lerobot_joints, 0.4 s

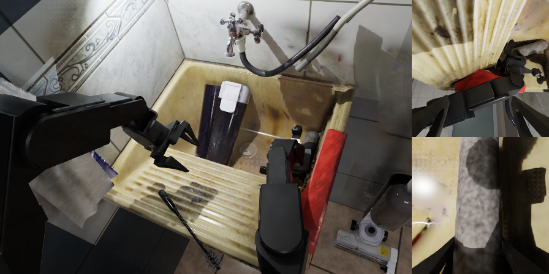R joints -73 -4 98 -14 -83 -18 61, 677 -120 111, 26 -20 -95, 9 -97 23, 47. L joints -52 -179 -6 79 -91 49 -46, 489 125 347, 5 -66 -75, 100 7 1, 79. Camera 211 -217 986, 44 41 -80, 43 -88 -21
{"right_j1.pos": -72.6, "right_j2.pos": -4.4, "right_j3.pos": 97.6, "right_j4.pos": -14.3, "right_j5.pos": -83.3, "right_j6.pos": -17.6, "right_j7.pos": 60.8, "right_grip.pos": 47, "left_j1.pos": -51.8, "left_j2.pos": -179.1, "left_j3.pos": -5.7, "left_j4.pos": 79.0, "left_j5.pos": -90.7, "left_j6.pos": 48.8, "left_j7.pos": -45.9, "left_grip.pos": 79}

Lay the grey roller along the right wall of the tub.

{"right_j1.pos": -72.6, "right_j2.pos": -4.4, "right_j3.pos": 97.6, "right_j4.pos": -14.1, "right_j5.pos": -83.3, "right_j6.pos": -17.5, "right_j7.pos": 60.8, "right_grip.pos": 62, "left_j1.pos": -51.8, "left_j2.pos": -179.1, "left_j3.pos": -5.7, "left_j4.pos": 79.0, "left_j5.pos": -90.7, "left_j6.pos": 48.8, "left_j7.pos": -45.9, "left_grip.pos": 80}
